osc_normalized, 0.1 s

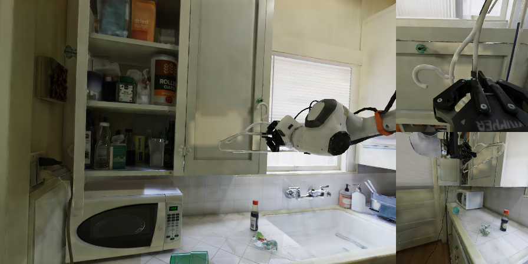R 648 -210 546, 95 -32 3, 2 -2 -100, 6. Camera 104 509 558, 83 -55 -1, -55 -83 4

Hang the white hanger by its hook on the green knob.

[0.008, -0.025, 0.014, 0.000, 0.000, 0.000, 1.00]
